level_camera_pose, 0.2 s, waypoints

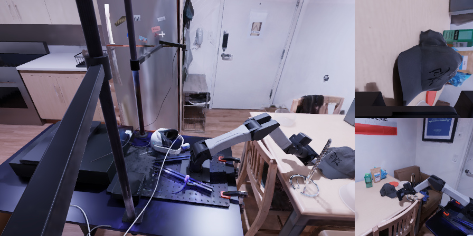R 772 761 725, 85 49 18, 49 -87 3, 39. Camera 831, 0 54 84, 100 0 0
R693690431585549518549413503039

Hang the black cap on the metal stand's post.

R694694431585550518550413504041
